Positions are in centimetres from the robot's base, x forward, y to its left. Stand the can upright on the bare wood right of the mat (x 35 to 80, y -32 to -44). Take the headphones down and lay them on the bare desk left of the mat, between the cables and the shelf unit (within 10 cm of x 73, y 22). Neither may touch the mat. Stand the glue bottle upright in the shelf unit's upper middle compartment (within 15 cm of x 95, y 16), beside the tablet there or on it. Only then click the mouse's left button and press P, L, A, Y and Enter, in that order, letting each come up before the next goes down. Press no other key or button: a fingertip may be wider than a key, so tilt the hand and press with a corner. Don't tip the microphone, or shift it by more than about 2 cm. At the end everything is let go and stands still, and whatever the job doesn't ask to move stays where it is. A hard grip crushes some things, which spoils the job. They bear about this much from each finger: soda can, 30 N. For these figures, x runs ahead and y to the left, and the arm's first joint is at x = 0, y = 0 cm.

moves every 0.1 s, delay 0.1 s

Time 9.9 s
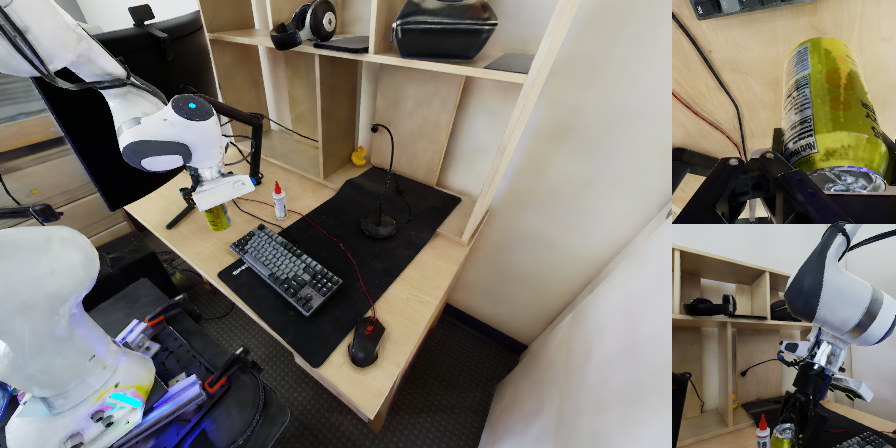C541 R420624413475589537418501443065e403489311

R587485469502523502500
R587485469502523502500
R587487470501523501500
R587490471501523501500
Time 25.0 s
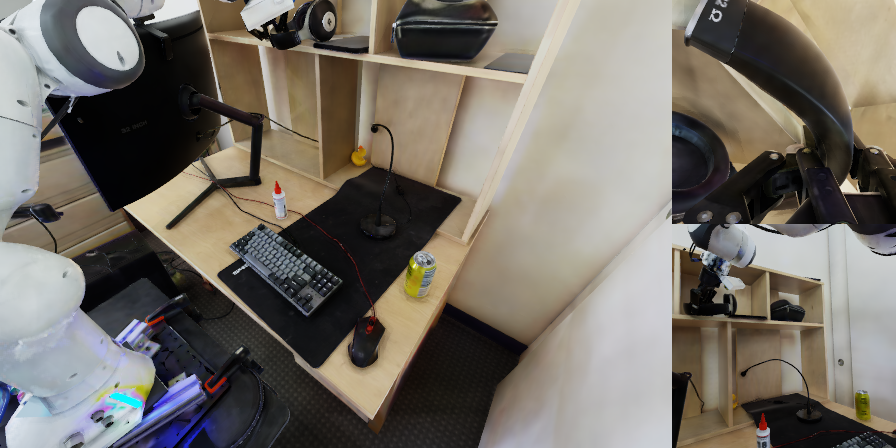C541 R458539516515577562408534479024e409521367

R498497497
R499498497
R499498497
R499498497
R497492495
R495487492
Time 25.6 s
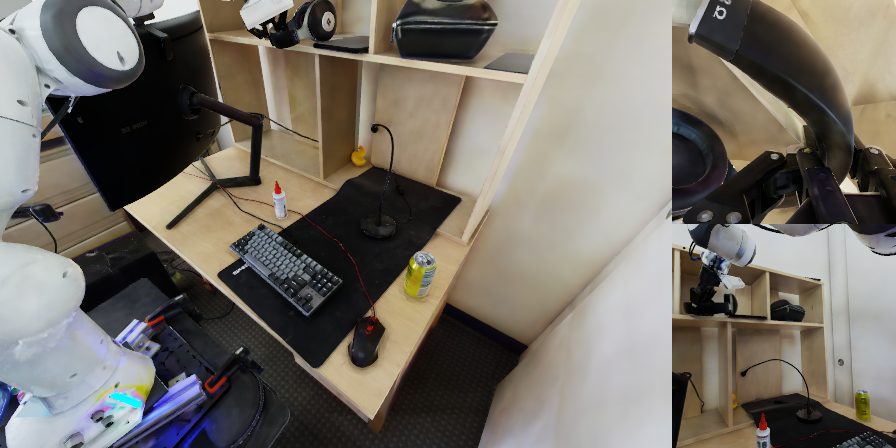C541 R458538516515577562408534479024e409521366

R491473485
R488462479
R489463479
R491469480
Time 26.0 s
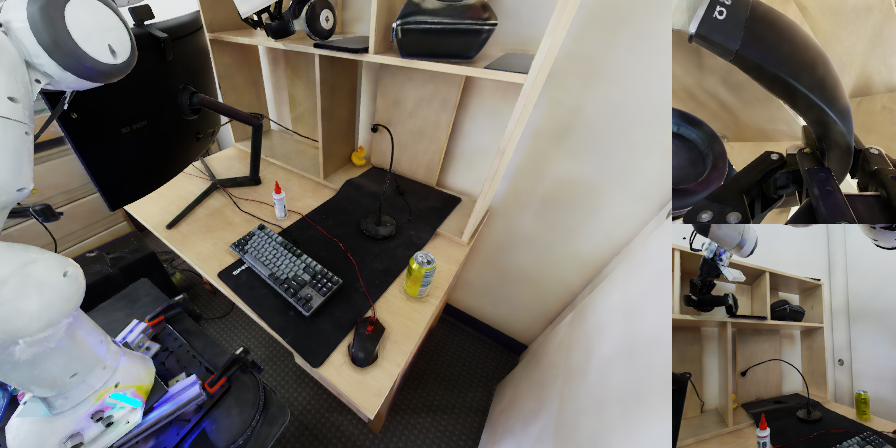C541 R454528513513576563408534478024e408518364

R497484486
R501496492498502498490
R504505496498503498490
R505507497498503498490
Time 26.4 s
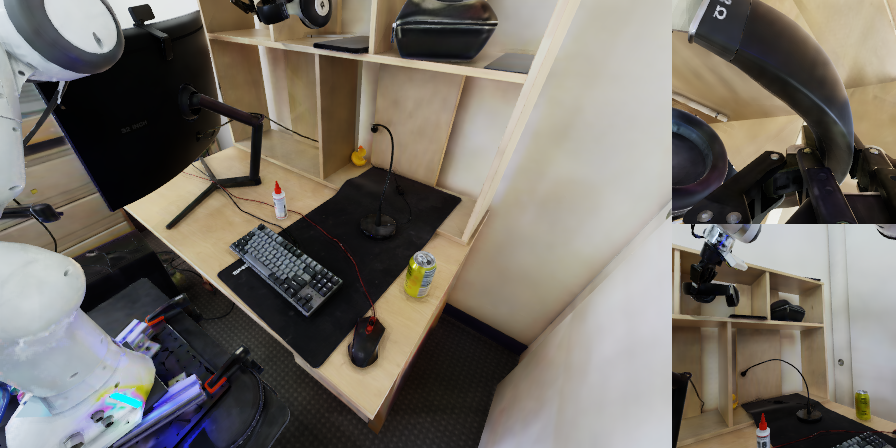C541 R452522510512576563408533477024e407515362

R505506497498503498490
R505505497498503498490
R504504498499502498490
R503502498
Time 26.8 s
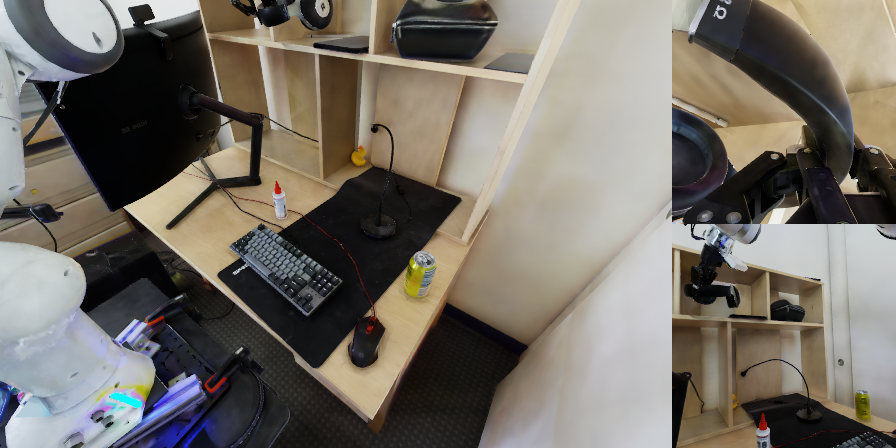C541 R453524509514577562408534478024e407515362

R502500499
R501498499
R501497500
R500498500
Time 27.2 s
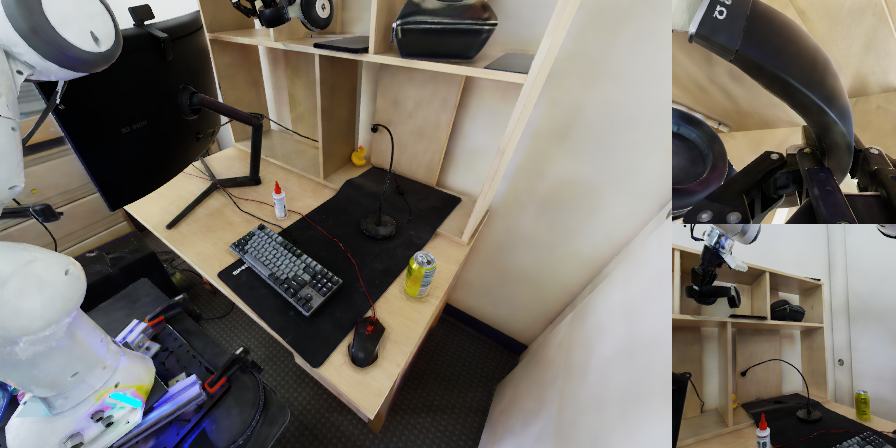C541 R453524509514578561409534478024e407515362

hold
hold
hold
hold
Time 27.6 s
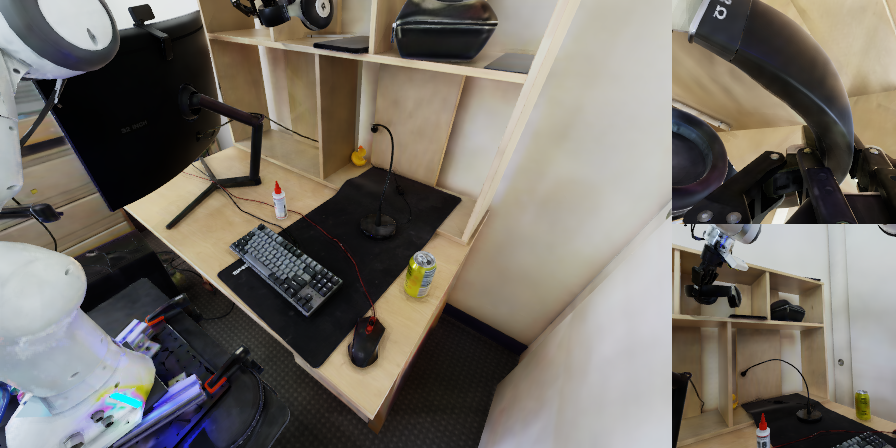C541 R453524509515577562409534479024e407514361

hold
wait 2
R499500498
R498500496500501500490
R493500488
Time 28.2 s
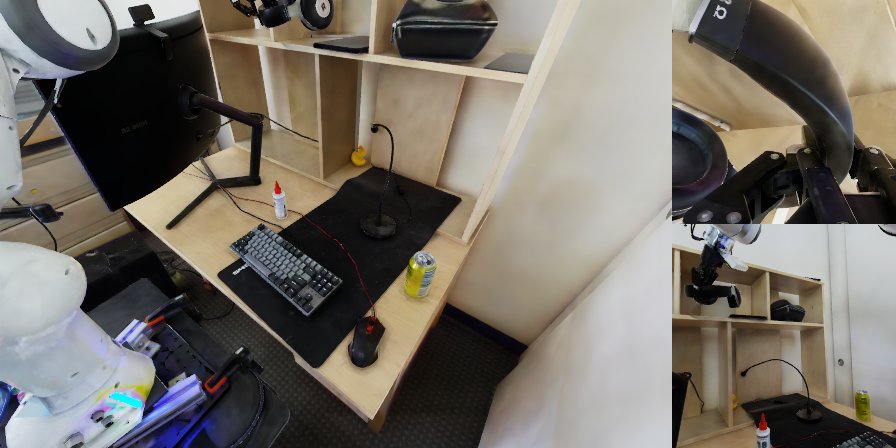C541 R453524509515577562409535479024e406513360

R489500481499503501490
R482501466499504502490
R476502454499505503490
R469507440499507503490
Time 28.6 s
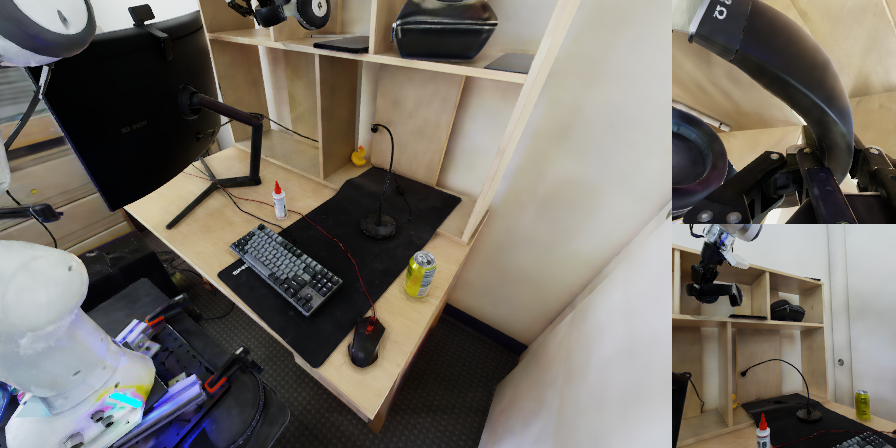C541 R450523504518577562408535482024e402506353

R464513430498508504490
R463527428498508505490
R464538429498509506490
R472556441499509506490
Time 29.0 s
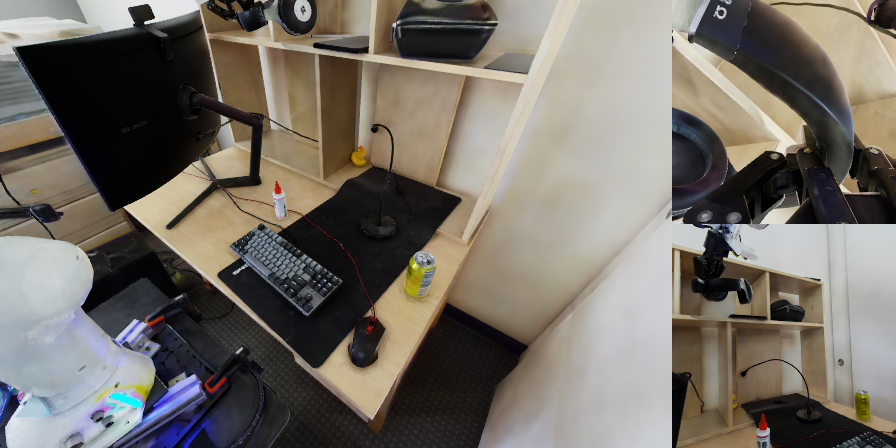C541 R442526490522577559407534490024e398496338

R478569452499510505490
R487582470500510504490
R493589484500511504490
R498591496500510504490
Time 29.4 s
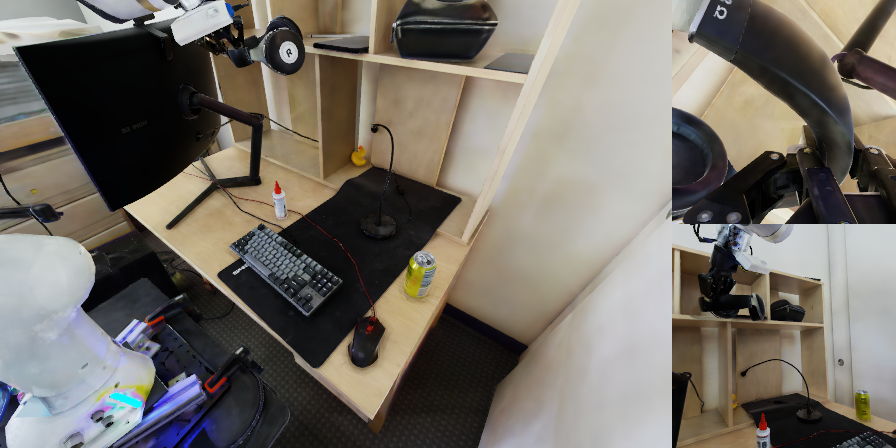C541 R435550476525579556404530500024e397491326

R502591504500509503490
R507589513501508502490
R511589520501507501490
R515589526501505500490
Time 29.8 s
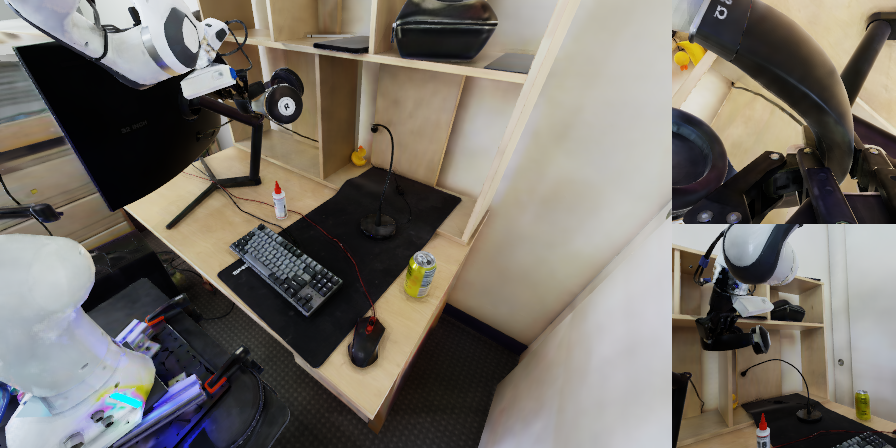C541 R433576475525580554404526506024e397493331

R517589530501504500490
R518589533501503499490
R518590535
R515590536
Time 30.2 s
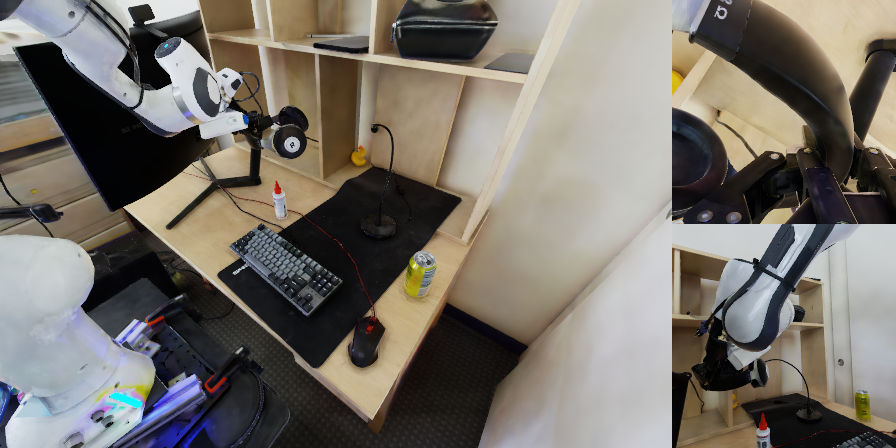C541 R435604479526581553404525508024e396501347

R512590536
R509590533
R507590530501502498490
R508580526501502498490
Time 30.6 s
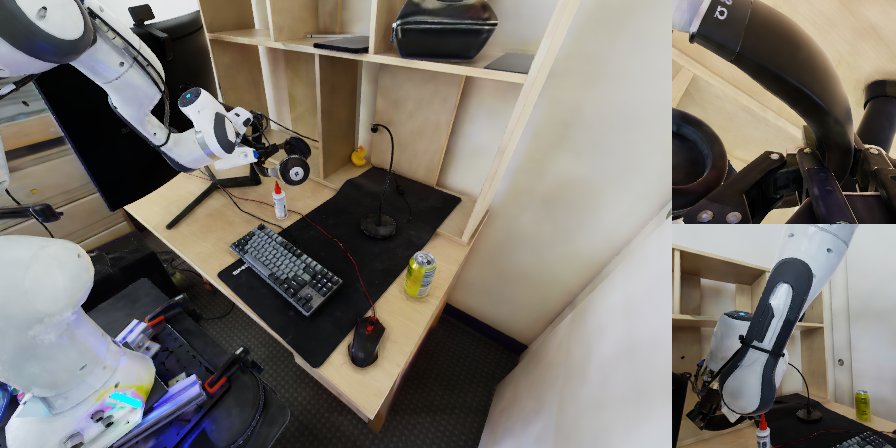C541 R434635483525581552403525508024e395517365

R509569524502502498490
R510550522502503498490
R512536520502503499490
R511524518502503499490
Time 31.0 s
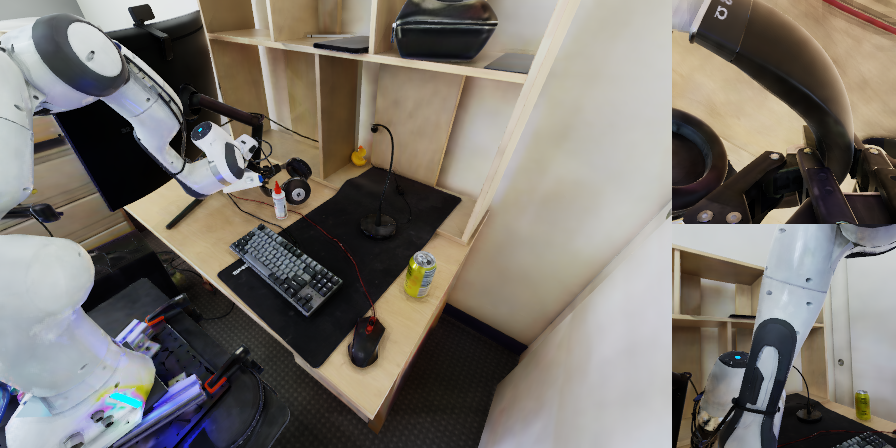C541 R434652485525581552404525507024e393529373

R511517517502503499490
R511512515502503499490
R511511514502503499490
R510510513502503499490
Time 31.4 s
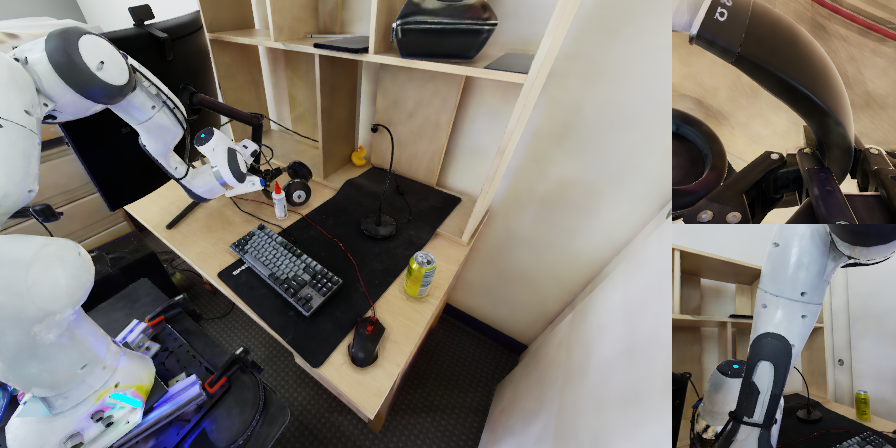C541 R434655486526581552404526508024e393533375

R510510512502503499490
R510509512502503500490
R510509511502503500490
R509508510
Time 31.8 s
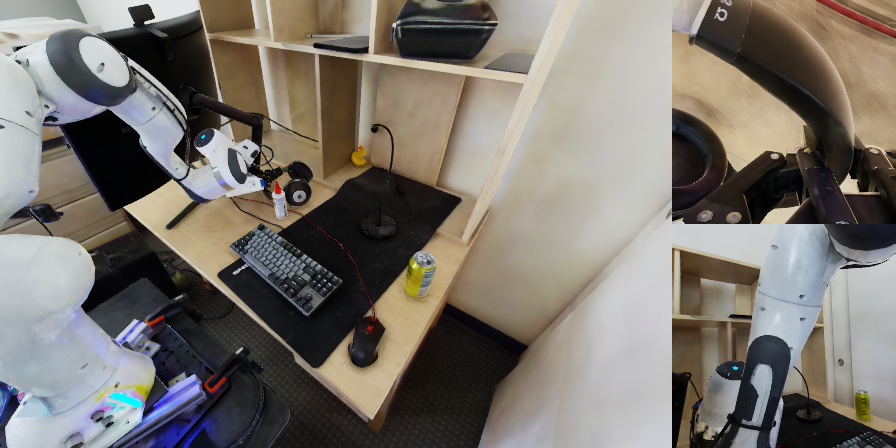C541 R435656487527581553404526509024e392534376

R507506509
R504503506
R502499504
R500497501
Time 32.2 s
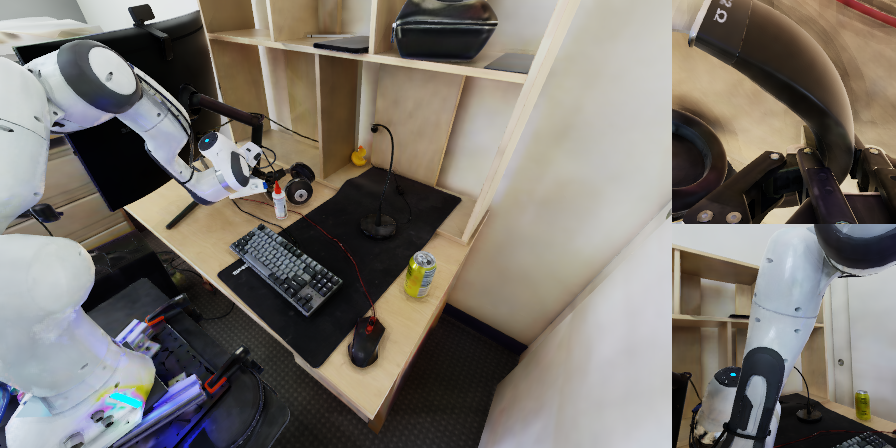C541 R437658489528580553404526511024e393537378

R500497499
R499497498
R499497498
R498497498
R498497498
R498497498
R498497498
R498497498
R498498498
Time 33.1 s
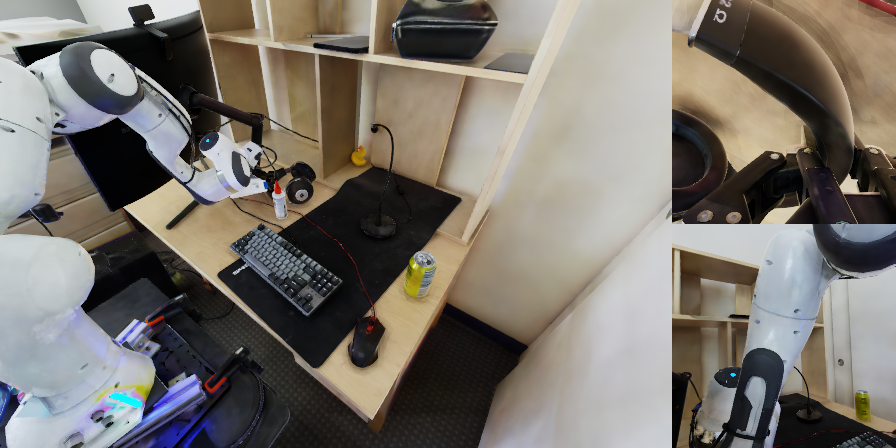C541 R437658490528580554404526511024e393538378

R499499497
R499500496
R500500496
R500501496
R500501496
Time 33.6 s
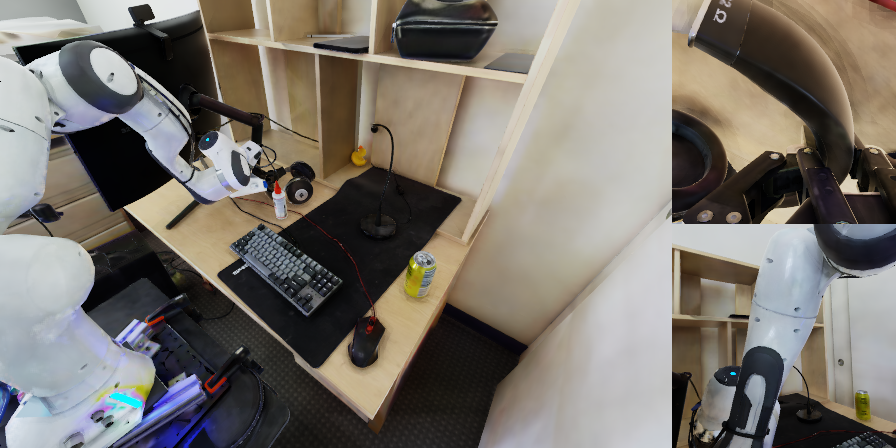C541 R437657490528580554404526511024e393537378

R500501497
R500501498
hold
hold
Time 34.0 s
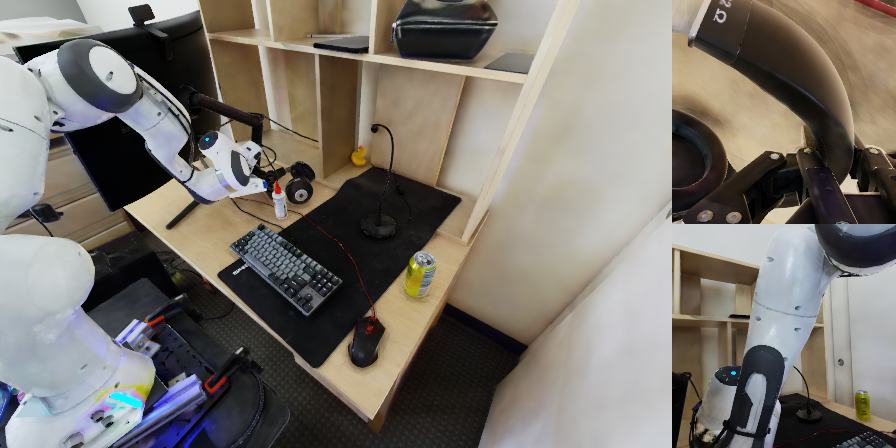C541 R437657489527580554404526511024e393537377

hold
hold
R500500500499500499526
R501500500499500499526
R501500500499500500526
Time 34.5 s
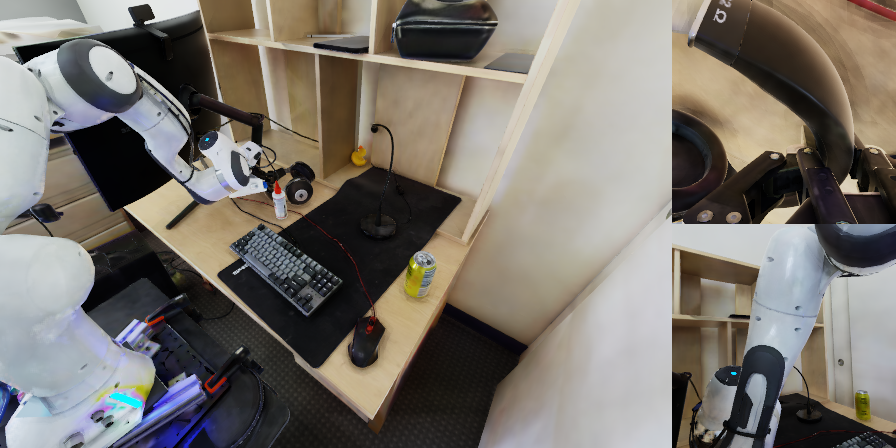C541 R437657489527580553404526511028e393537377

R500501500499500500518
R500502500500500500509
R500503500
R500504500
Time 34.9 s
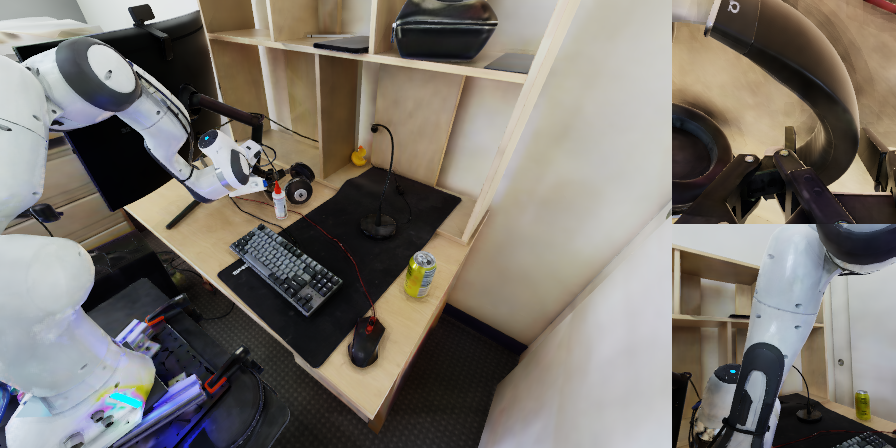C541 R437657489528580553404526511050e393536377

R500503500
R500503500
R500503501
R500502501
R500502501
R500502501
R498496498
R496490495
R491474485
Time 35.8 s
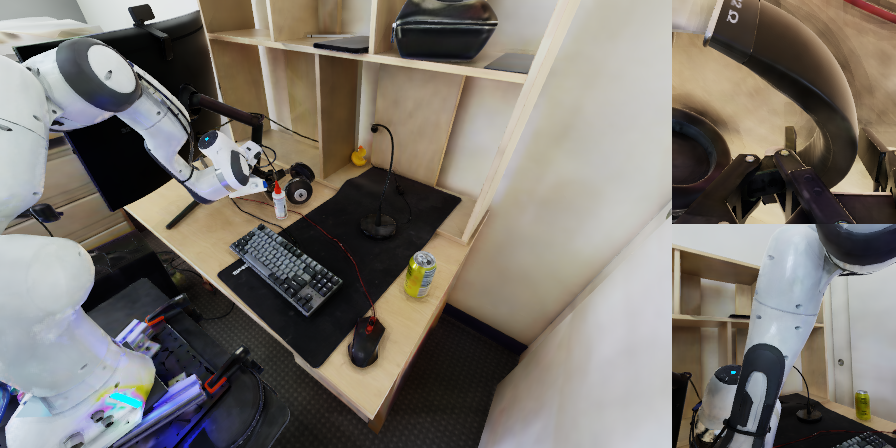C541 R437657489528580553404526510050e392535377

R486459474
R485441459499507508518
R486429447498513515518
R492432443497520523515
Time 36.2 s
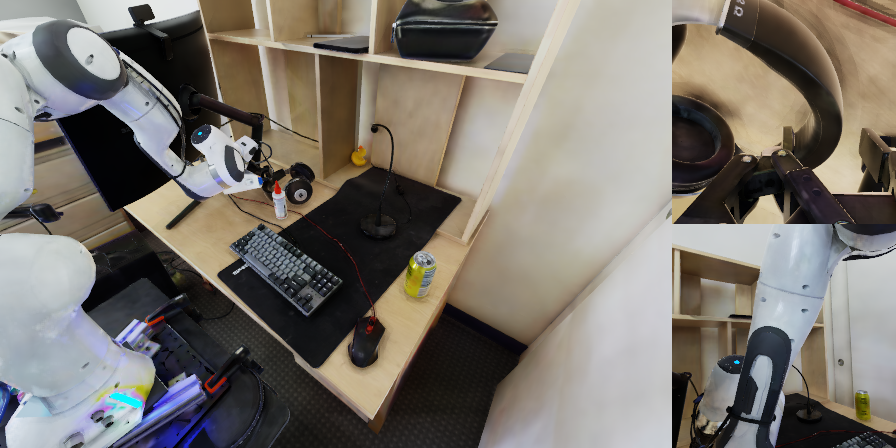C541 R434647484526581553403522514061e394526371

R496440443496523529507
R500450447496524531500
R502457452496524531500
R503462455496524530500
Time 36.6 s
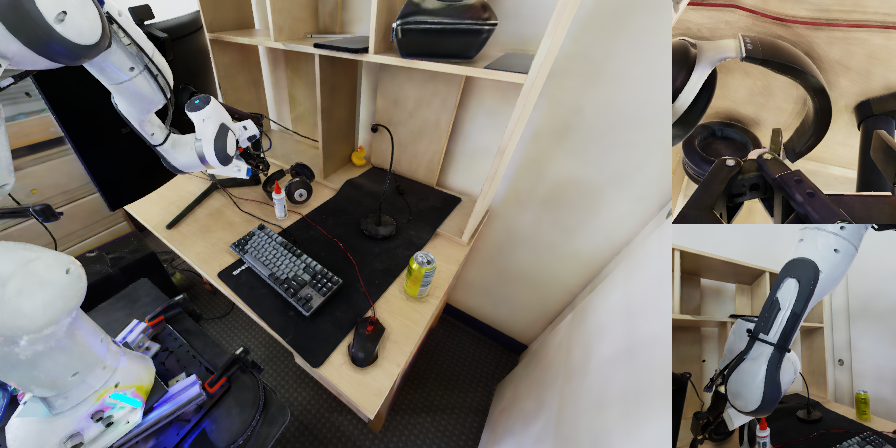C541 R434631471513588547407493537068e405509355

R501465457496524531500
R500467458496525531500
R501467458496525532500
R502470459496525532500
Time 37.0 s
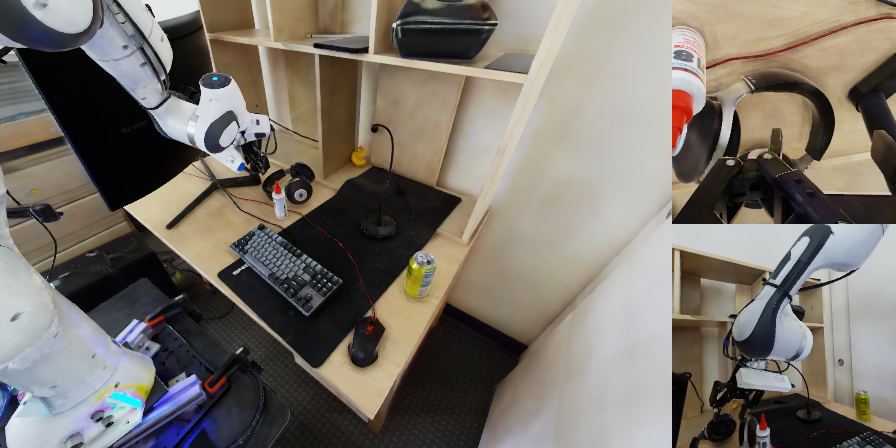C541 R436621461495590544427467560068e414501342

R503472460496525533500
R504476463496525533500
R505479465497526533500
R507484468497526533500
